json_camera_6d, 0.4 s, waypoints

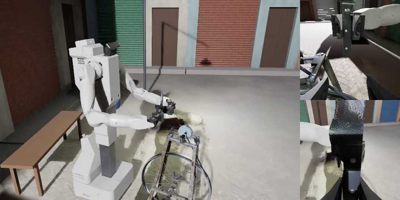R 98 113 1911, 38 -31 87, 92 14 -36, 21. L 137 117 2019, -38 31 -87, -92 -13 36, 52. Base. Camera 1840, 0 -94 -34
{"right": {"position": [0.098, 0.113, 1.911], "rotation": [0.008, -0.942, -0.334, 0.923, 0.136, -0.359], "gripper": 0.021}, "left": {"position": [0.137, 0.117, 2.019], "rotation": [0.004, -0.940, -0.340, -0.924, -0.133, 0.358], "gripper": 0.052}, "base": [0.000, 0.000, 0.000]}

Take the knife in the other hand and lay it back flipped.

{"right": {"position": [0.098, 0.110, 1.913], "rotation": [0.009, -0.943, -0.332, 0.924, 0.135, -0.359], "gripper": 0.000}, "left": {"position": [0.135, 0.119, 2.013], "rotation": [-0.002, -0.938, -0.347, -0.921, -0.134, 0.366], "gripper": 0.052}, "base": [0.000, 0.000, 0.000]}
